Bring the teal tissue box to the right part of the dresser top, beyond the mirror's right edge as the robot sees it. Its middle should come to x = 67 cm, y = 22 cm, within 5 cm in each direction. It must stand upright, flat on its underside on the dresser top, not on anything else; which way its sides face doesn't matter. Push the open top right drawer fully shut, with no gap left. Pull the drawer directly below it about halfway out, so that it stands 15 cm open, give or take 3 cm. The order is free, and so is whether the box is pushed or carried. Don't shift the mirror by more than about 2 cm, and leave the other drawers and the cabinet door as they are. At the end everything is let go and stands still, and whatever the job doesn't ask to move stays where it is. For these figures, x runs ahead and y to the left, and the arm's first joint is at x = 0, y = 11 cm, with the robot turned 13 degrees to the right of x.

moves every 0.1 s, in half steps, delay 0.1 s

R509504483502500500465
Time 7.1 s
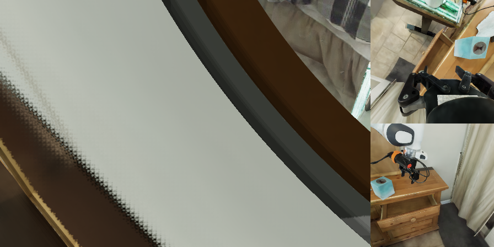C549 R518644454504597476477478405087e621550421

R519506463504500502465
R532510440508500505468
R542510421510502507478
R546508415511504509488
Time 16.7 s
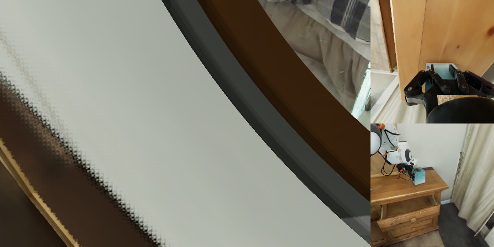C549 R459682422485599506441495420052e573567448

R499508508510500497500
R500506506508500497500
R500504504506502498500
hold
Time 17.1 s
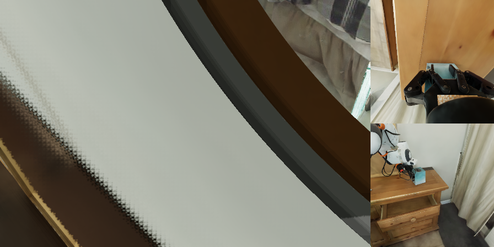C549 R459682423486599509442499419052e572568447

hold
hold
hold
hold
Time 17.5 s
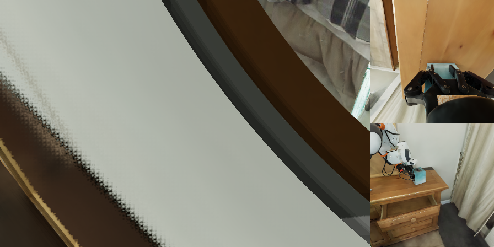C549 R459683423486598510441500419052e572568446

R522492504500500500520
R546486507500500500520
R573482515496502500517
R599476521494506500507
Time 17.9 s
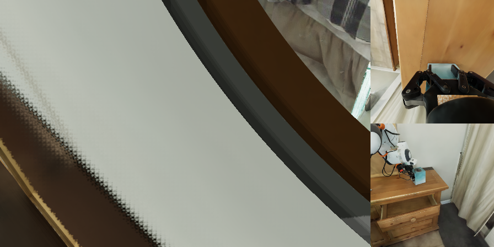C549 R461682424487599510440500420069e573567446

R609476524492506501500
R614482532488512501500
R617490541484520501500
R601498541486520501500
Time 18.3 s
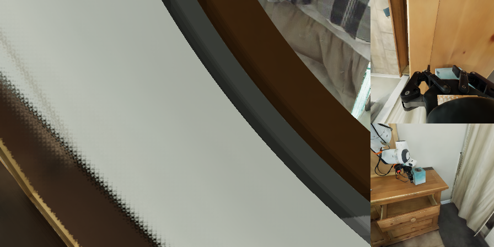C549 R472679426488599503435494424072e583560443

R599506551486522501500
R598512555484524501500
R588514555488522501500
R591518567490526503500
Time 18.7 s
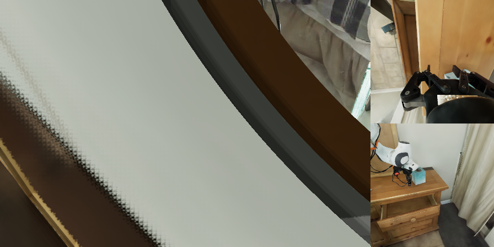C549 R484678429489599489426485435072e593554432

R595518571492528501500
R587516566494526502500
R592510565490526501500
R594508561484528501500
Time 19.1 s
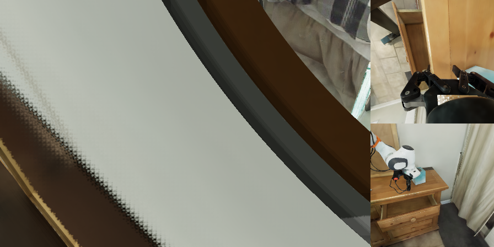C549 R495681436488597481417479447072e597552418

R586508554484526501500
R588510555482526501500
R590512553480528501500
R581510544482526501500
